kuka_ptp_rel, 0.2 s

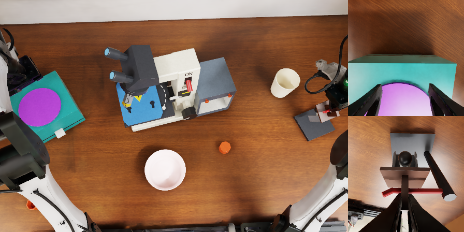R joints -24 118 109 -89 8 -43, 323 -421 157, -17 -7 -98, 34 -94 0, 8. L joints 24 125 114 -64 0 -9, 445 447 130, 23 9 -97, 53 -85 5, 58. Camera 24 44 888, 37 -3 -93, -4 -100 1

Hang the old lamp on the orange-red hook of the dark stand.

R: GRIP(0.0)
L: PTP_REL {A1 0.00, A2 0.88, A3 -0.98, A4 0.85, A5 -0.40, A6 0.35}
L: GRIP(57.9)
